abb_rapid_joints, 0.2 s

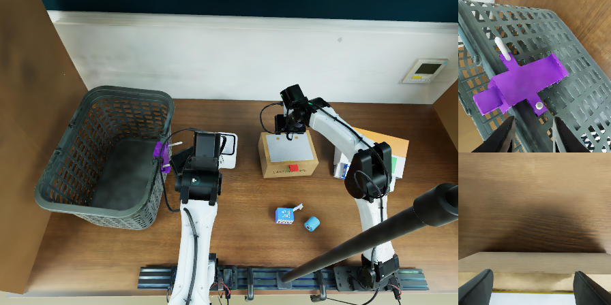R joints 24 134 121 -54 7 20, 514 -35 119, 41 6 -91, 9 -100 -2, 61. L joints -4 56 66 -61 -29 64, 249 321 293, 57 46 -68, -58 -36 -73, 29. Camera -119 211 940, 54 -3 -84, 0 -100 4
T_ROB_R: MoveAbsJ [24.5,134.3,121.1,-53.5,7.2,20.2], vmax, fine, tool0;
T_ROB_R: g_MoveTo 60.8;
T_ROB_L: MoveAbsJ [-3.9,55.9,65.8,-61.1,-29.4,64.0], vmax, fine, tool0;
T_ROB_L: g_MoveTo 28.8;

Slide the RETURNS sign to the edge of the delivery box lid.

T_ROB_R: MoveAbsJ [23.6,134.6,118.7,-52.0,7.3,19.4], vmax, fine, tool0;
T_ROB_R: g_MoveTo 59.8;
T_ROB_L: g_MoveTo 29.1;
